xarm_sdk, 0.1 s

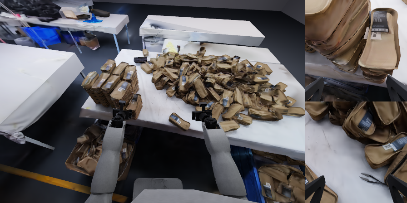R 597 -302 201, 78 -8 -62, 1 -99 14, 89. L 605 286 204, 79 8 -61, -1 -99 -14, 89. Base. Camera 161 59 926, 60 0 -80, 1 -100 0
right.set_servo_cartesian([596.7, -301.8, 201.4, 166.9, -50.5, 10.6])
right.set_gripper_position(844)
left.set_servo_cartesian([605.4, 285.9, 204.3, -167.1, -51.6, -10.7])
left.set_gripper_position(839)
base.move(0.0, 0.0, 0.0)

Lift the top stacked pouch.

right.set_servo_cartesian([596.7, -302.0, 201.4, 167.0, -50.5, 10.7])
base.move(10.1, -1.5, 0.4)
